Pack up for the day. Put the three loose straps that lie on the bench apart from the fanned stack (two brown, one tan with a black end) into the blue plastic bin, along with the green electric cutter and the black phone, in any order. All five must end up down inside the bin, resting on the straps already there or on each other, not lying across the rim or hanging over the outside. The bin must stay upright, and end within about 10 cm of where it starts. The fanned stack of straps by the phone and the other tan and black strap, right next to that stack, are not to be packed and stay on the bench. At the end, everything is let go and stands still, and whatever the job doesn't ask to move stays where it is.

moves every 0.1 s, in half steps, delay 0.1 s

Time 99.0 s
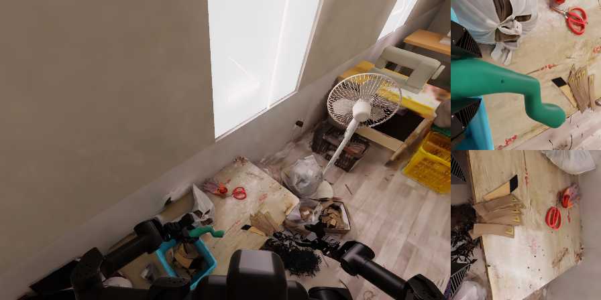C548 R596796364457567560581500559088e649703263 L457799360551583524542500409051e386706283

L475502488500510500490
L475504488500510502490
L475502484500514502490
L471502483500514500490
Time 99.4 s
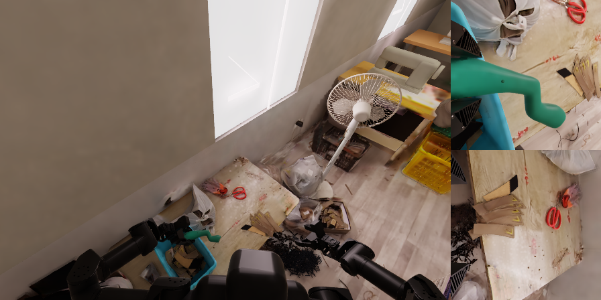C548 R596796364457567560581500559088e649703263 L453800357553583519533501406051e386703281

L471502483498514500490
L475504488498512502490
L477506490500512500490
L475508486500512500490
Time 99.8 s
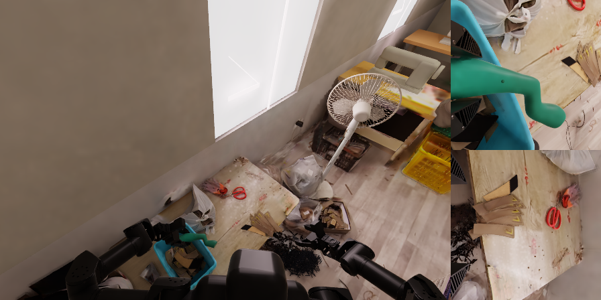C548 R596796364457567560581500559088e649703263 L448800354555583513523500403051e385701280

L469512483500512502490
L471510483500514500490
L477508486500512500490
L479514490500510502490
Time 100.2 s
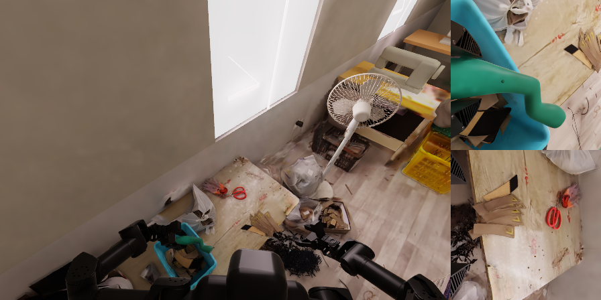C548 R596796364457567560581500559088e649703263 L444801351556583508514500401051e385701280

L481518488500510500490
L481522488498510500490
L481524486498512500490
L487518491500510500490
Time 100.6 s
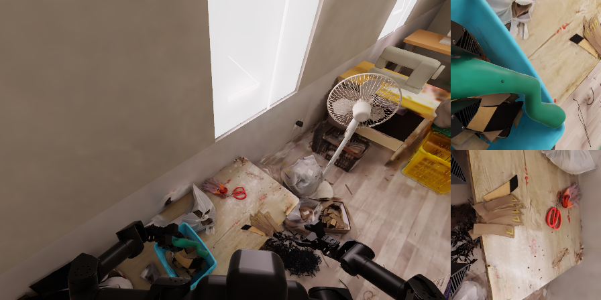C548 R596796364457567560581500559088e649703263 L440804349556583504506500400051e386703280

L489520493
L492522495500504500490
L495524493500506500490
L495520493
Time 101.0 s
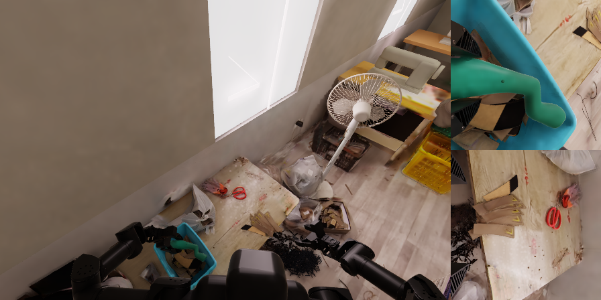C548 R596796364457567560581500559088e649703263 L438809348556583501500501400051e386706282

L494518495498504500490
L494518495
L498512498500502498490
L498512498
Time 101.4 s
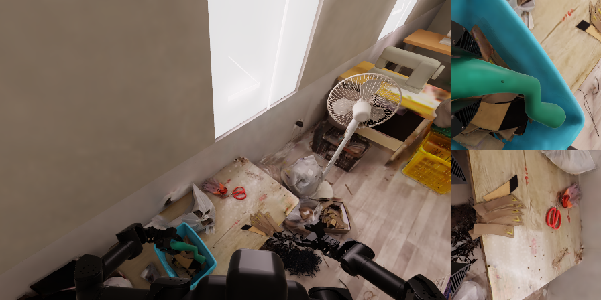C548 R596796364457567560581500559088e649703263 L437812347556583499498500400051e387709283

L498514498
L500514498500502500490
L500512498
L500510498
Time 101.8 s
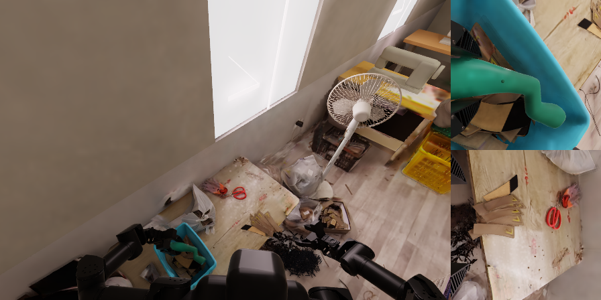C548 R596796364457567560581500559088e649703263 L437815347556583499497501400051e387711283

L498508498
L498508498
L500510498
L500510498
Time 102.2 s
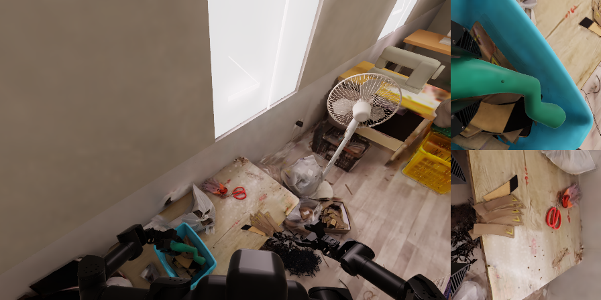C548 R596796364457567560581500559088e649703263 L436816347556583498497500400051e387712283

L500508498
L500508500500502500490
L500510500
L500508498
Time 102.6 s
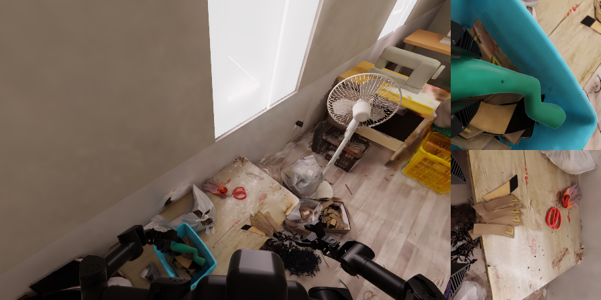C548 R596796364457567560581500559088e649703263 L436818347556583498496500400051e388714284

L498508498
L500508498e502514496
L500506500e503512494
L500502498
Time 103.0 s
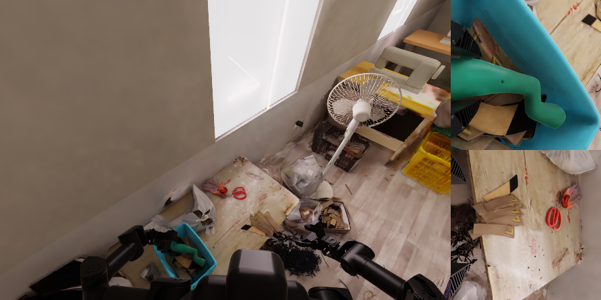C548 R596796364457567560581500559088e649703263 L436819347556583498495501400051e388715284

hold
hold
hold
hold
L500500500500500500517
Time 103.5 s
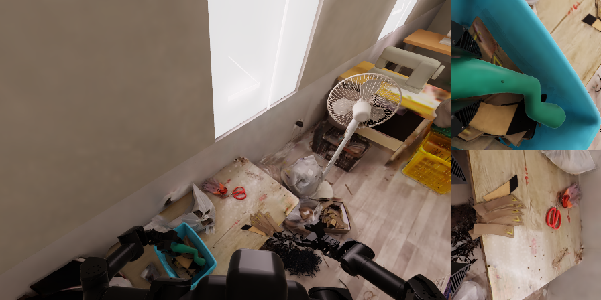C548 R596796364457567560581500559088e649703263 L436820347556583498496500400051e388716283

L500500500500500500517
L500500500500500500515
L498502500500500500507
L498502500
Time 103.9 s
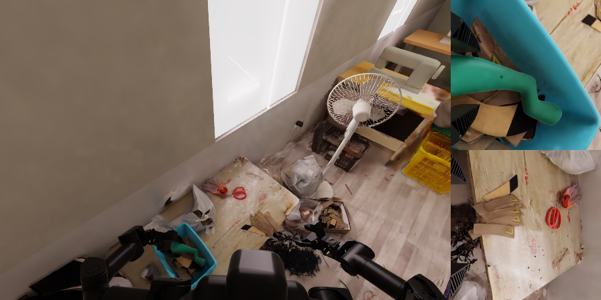C548 R596796364457567560581500559088e649703263 L437820347556583498496501400065e388716283

L498502500
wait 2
L494470499
L490438499
L474410504500500496500
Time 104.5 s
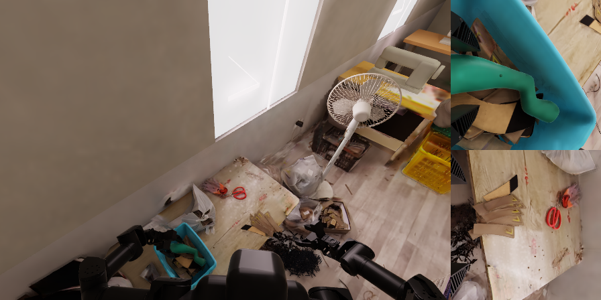C548 R596796364457567560581500559088e649703263 L436816346556583498496500400066e387713283

L470398503499502490500
L457396506501502488500
L453398508501500486500
L467442505501498494500
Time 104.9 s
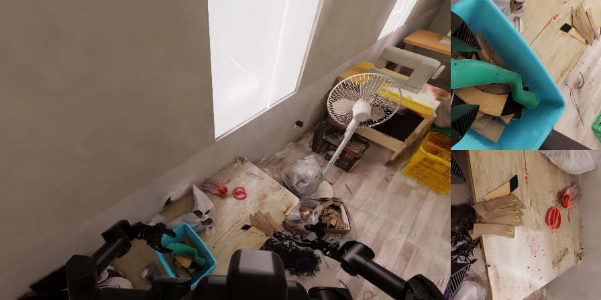C548 R596796364457567560581500559088e649703263 L429795346563577496495500400066e385701280

L488484505
hold
hold
hold
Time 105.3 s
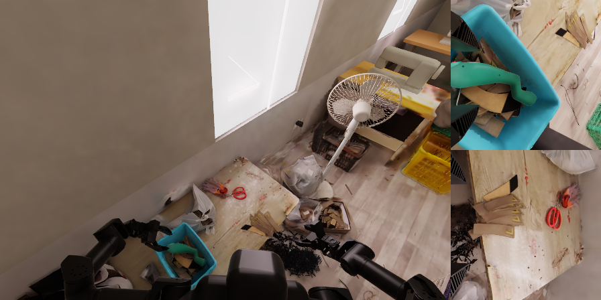C548 R596796364457567560581500559088e649703263 L426791347564577497495500400066e385698279

hold
hold
hold
hold
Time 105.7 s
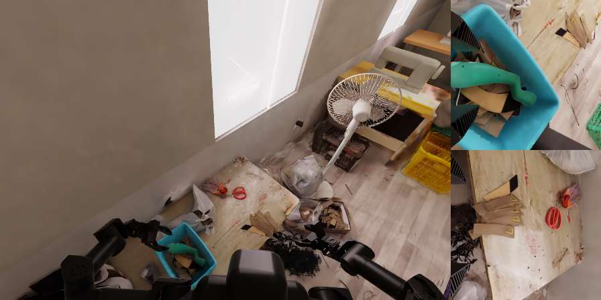C548 R596796364457567560581500559088e649703263 L427790347564577497495500400066e385698279

hold
hold
hold
hold
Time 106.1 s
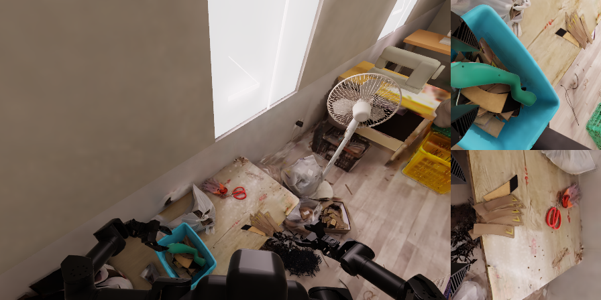C548 R596796364457567560581500559088e649703263 L427790347564577497495500400066e385698279

hold
hold
hold
hold
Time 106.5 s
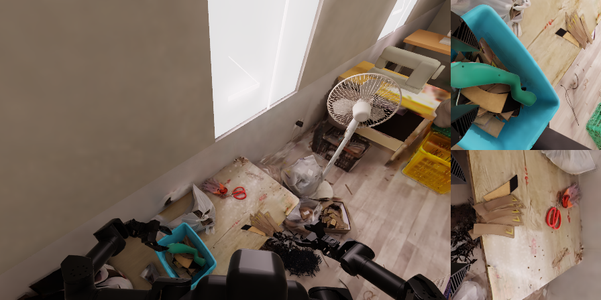C548 R596796364457567560581500559088e649703263 L427790347564577497495500400066e385698279

done
